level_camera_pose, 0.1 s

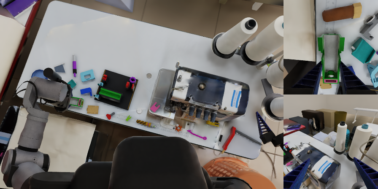R 416 770 98, -36 27 89, 93 -2 38, 103. L -334 1124 177, -4 100 1, 17 -1 99, 40. Camera 1159, 0 98 18, 100 0 0
R604692274464527589593498538103 L417781294496600501517499599040

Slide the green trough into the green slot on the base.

L417779295496600501517500599000
